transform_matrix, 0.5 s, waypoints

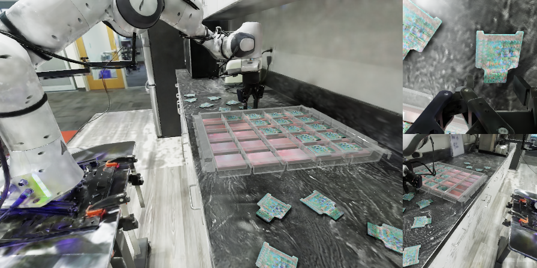R 727 279 17, 3 -6 -100, 97 26 2, 55. Camera 334 -521 324, 17 88 -45, 98 -21 -3
matrix: -0.257 0.966 0.033 0.727 0.964 0.258 -0.064 0.279 -0.071 0.016 -0.997 0.017; gripper: 0.055

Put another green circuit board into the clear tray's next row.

matrix: -0.254 0.966 0.046 0.730 0.965 0.256 -0.062 0.281 -0.072 0.028 -0.997 0.011
